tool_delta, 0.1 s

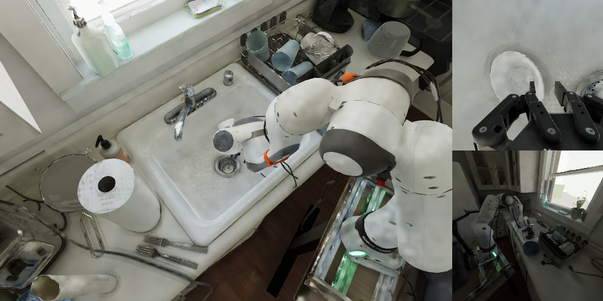R 82 954 528, 25 85 46, -35 52 -78, 32. Camera 835, 1 89 46, 100 -1 0

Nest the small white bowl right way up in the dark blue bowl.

R486501522500498501499
